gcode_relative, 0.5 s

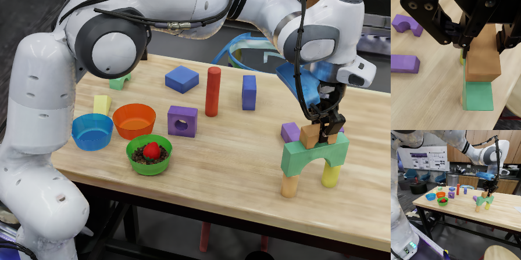R 489 -406 179, -1 0 -100, -72 -70 1, 36. Camera -498 -585 983, 69 35 -64, 45 -89 0

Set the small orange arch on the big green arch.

G91 G1 X0.2 Y0.1 Z3.2 A0.0 B0.0 C0.0 S78.0
